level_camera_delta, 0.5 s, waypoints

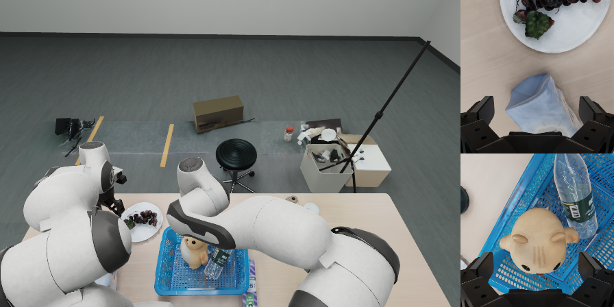R -101 857 435, -1 100 -4, 55 -2 -84, 85. L -465 896 487, -8 97 -23, 94 0 -33, 85. Camera 1110, 2 73 68, 100 -2 0

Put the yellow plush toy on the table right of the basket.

R513502501504498499501 L500500500500500500499
